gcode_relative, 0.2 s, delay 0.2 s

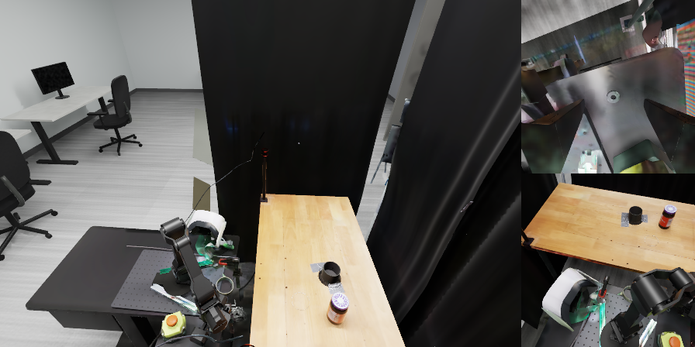R 175 -179 19, 0 0 -100, -25 -97 0, 70. Camera 426 -616 1076, -10 82 -56, 99 12 0

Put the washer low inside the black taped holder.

G91 G1 X-0.2 Y-0.7 Z-4.1 A0.1 B0.1 C0.0 S53.5
